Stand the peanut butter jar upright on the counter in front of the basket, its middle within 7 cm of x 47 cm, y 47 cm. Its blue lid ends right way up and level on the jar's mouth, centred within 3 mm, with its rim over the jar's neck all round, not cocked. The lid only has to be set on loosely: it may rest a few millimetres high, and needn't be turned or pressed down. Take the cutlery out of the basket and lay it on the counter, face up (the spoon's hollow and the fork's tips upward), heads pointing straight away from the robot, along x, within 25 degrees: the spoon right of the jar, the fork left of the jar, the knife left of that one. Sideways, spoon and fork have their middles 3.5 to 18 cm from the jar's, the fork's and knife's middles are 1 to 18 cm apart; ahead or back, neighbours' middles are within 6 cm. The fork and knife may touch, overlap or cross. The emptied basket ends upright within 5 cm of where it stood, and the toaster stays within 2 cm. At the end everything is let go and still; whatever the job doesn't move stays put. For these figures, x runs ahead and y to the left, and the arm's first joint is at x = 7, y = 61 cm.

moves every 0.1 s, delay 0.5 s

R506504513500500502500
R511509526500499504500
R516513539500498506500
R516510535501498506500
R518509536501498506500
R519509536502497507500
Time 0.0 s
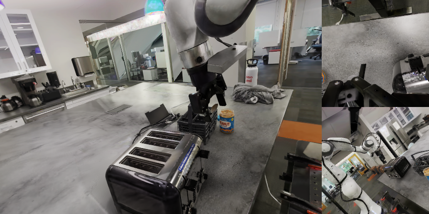C520 R537555372528596501429521433089e624445333

R522509540503496508500
R519506533502497506500
R521507533503497506500
R520507535503497507500
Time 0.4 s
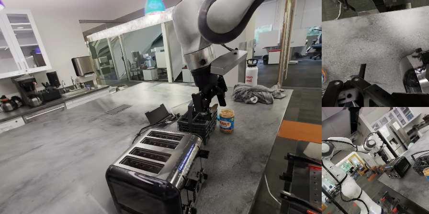C520 R540558381524597499427517433089e624445334

R523509539503496508500
R520507532503497506500
R521507532503497506500
R520508534504496506500
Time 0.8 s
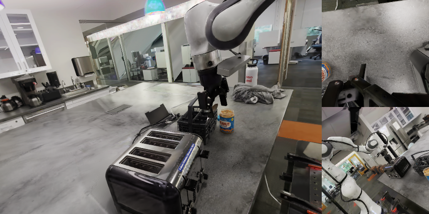C520 R545562392518598500427513433089e626445335

R522509538504496507500
R520508531503497505500
R520509533503497505500
R519511535503497506500
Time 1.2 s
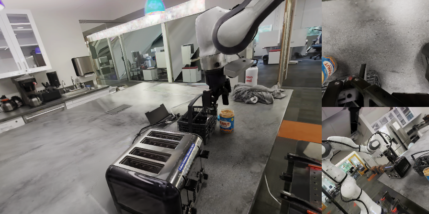C520 R550566403511599502427509432089e627445336

R521513539504496507500
R517512532503497505500
R518513532503497506500
R517513533503497506500
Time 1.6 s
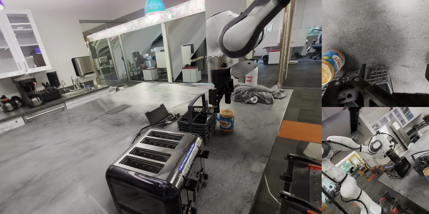C520 R555568413505600504427507431089e628445337

R519514537503497507500
R516512530502498506500
R517513532502498506500
R517513534503498507500
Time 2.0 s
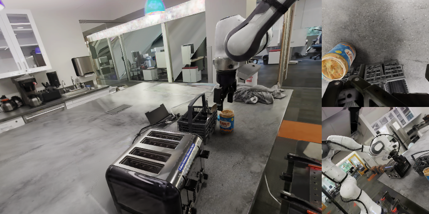C520 R561571423500600508429505430089e628445340

R519513538504498507500
R516511533503498506500
R515510530503498505500
R511508528503498504500
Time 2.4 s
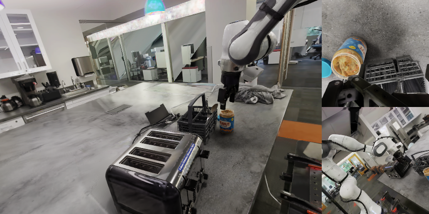C520 R567575433494599511429504429089e627446344

R509507527503498504500
R508506525503498503500
R507505522503499503500
R505504520503499503500
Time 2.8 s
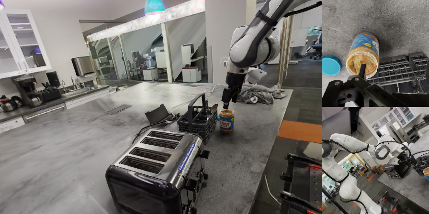C520 R573579441488598513430501429089e625447349

R504503518502499502500
R504502517502499502500
R504501517502499502500
R505502516502499502500
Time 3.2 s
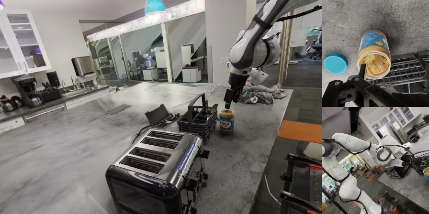C520 R576581447485598515430500428089e623448352

R504501514502499502500
R502501512
R500500510
R499499509
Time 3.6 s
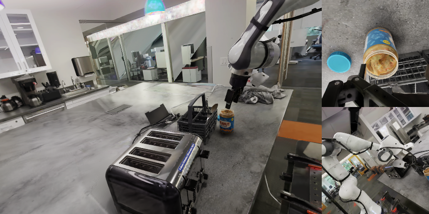C520 R577582450483597516430500428089e622449354

R499499508
R499499508
R500499506
R500500504
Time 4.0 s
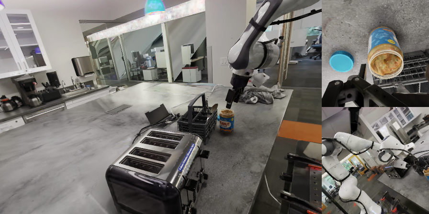C520 R579583452482597517430499428089e622449355

R500500502
hold
hold
hold
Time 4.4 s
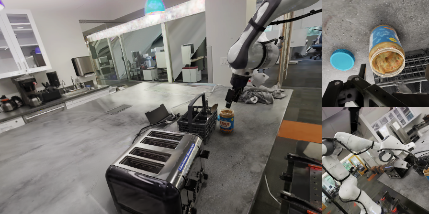C520 R578583453481597517431499428089e622449356

hold
hold
hold
R498513502
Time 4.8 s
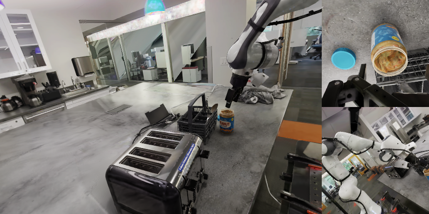C520 R579583454481597518431500428089e621450357

R495526505
R493538507
R492545510
R492545512
R492542513
R493533512
R494525510
R496514508
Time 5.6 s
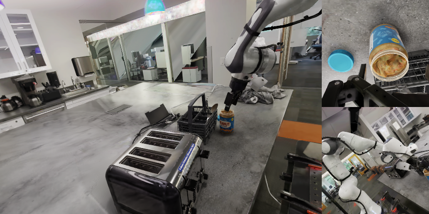C520 R577589454480596518431499428089e618452361

R497506506
R498501504
R499499502
R499499501
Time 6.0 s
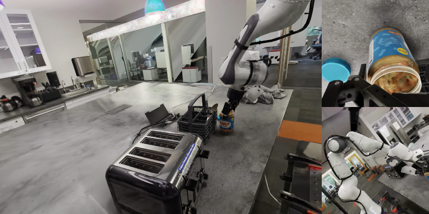C520 R575601456481597517431499428089e613457370

hold
R500500500500500499460
R500500499500500499460
R500501499500500499460
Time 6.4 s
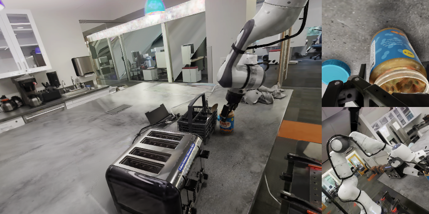C520 R575603458481597517431499428089e611459373

R500501499500500499460
R504489495500500499460
R507476491500500499460
R514473478500502500490
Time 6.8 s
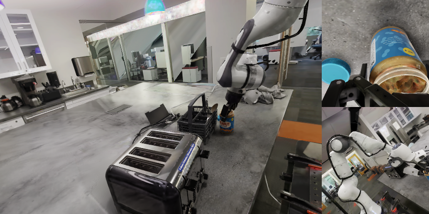C520 R574603458481597518431500428081e611459373

R519470464499504501490
R519472460499504501490
R521475454500505501490
R522479452500505501490
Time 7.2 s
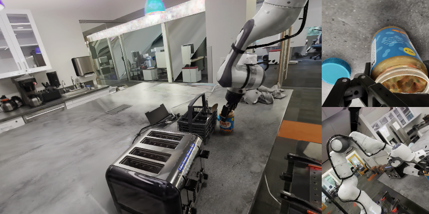C520 R575603458481597518431500427076e612459372

R523482452501505501490
R524485451501506502490
R522486454502506502490
R518486458502505502490
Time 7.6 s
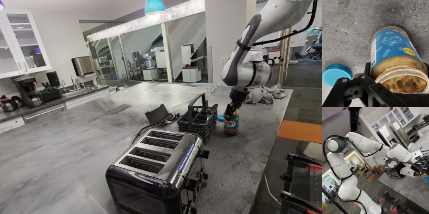C520 R579600452483597518430500428076e614456367

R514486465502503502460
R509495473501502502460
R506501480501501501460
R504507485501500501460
